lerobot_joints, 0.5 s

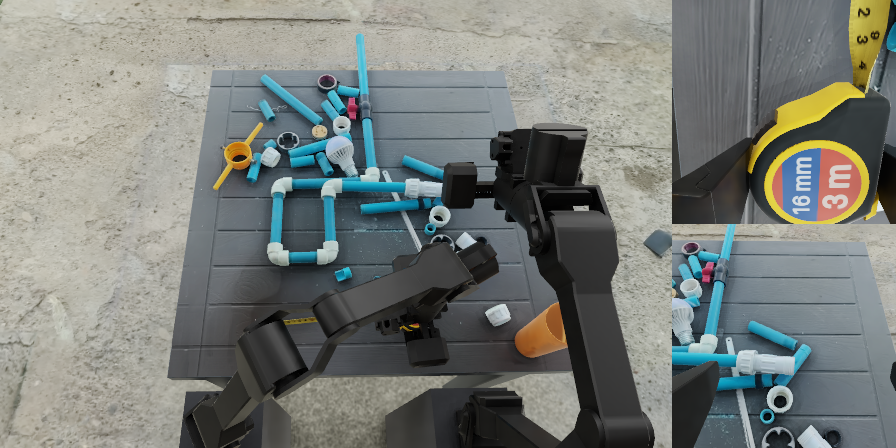R joints 0 70 74 -44 0 0, 355 -218 280, 77 1 -64, 1 -100 0, 86. L joints -61 117 91 -65 0 -157, 183 -117 53, -1 1 -100, 100 10 -1, 51. Camera -28 40 869, 44 -2 -90, -1 -100 2
{"right_j1.pos": 0.2, "right_j2.pos": 70.3, "right_j3.pos": 74.4, "right_j4.pos": -44.0, "right_j5.pos": -0.3, "right_j6.pos": -0.2, "right_grip.pos": 100, "left_j1.pos": -61.4, "left_j2.pos": 116.6, "left_j3.pos": 91.2, "left_j4.pos": -65.1, "left_j5.pos": 0.3, "left_j6.pos": -156.9, "left_grip.pos": 60}

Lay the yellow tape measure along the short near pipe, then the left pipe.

{"right_j1.pos": 0.2, "right_j2.pos": 70.3, "right_j3.pos": 74.4, "right_j4.pos": -44.0, "right_j5.pos": -0.3, "right_j6.pos": -0.2, "right_grip.pos": 100, "left_j1.pos": -56.6, "left_j2.pos": 108.5, "left_j3.pos": 88.4, "left_j4.pos": -70.0, "left_j5.pos": 0.2, "left_j6.pos": -134.7, "left_grip.pos": 12}
